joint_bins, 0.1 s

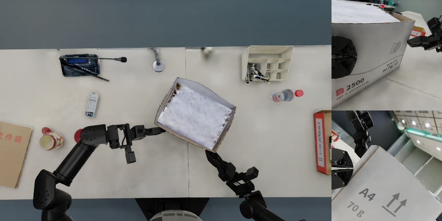R joints 9 -63 63 -103 -89 -44 37, 301 -163 143, 72 70 2, 48 -47 -74, 0. L joints -51 52 -75 -81 -28 -48 -12, 404 49 148, 5 -87 -49, -30 45 -84, 0. Camera 474 30 1172, 3 1 -100, 0 -100 -1

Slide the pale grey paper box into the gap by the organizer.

127 127 128 128 127 130 130 0 128 128 128 128 128 128 128 0
